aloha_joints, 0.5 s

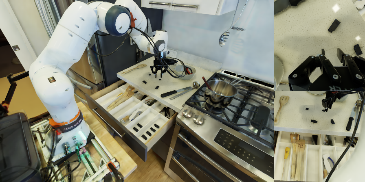R joints -5 43 5 -90 -7 134 -43, 701 -12 66, 1 -2 -100, -72 69 -2, 38. Camera -77 -525 638, 56 55 -62, 69 -72 -1
[-0.091, 0.750, 0.095, -1.578, -0.122, 2.336, -0.756, 0.43]

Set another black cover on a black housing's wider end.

[-0.089, 1.033, 0.137, -1.199, -0.148, 2.229, -0.914, 0.44]
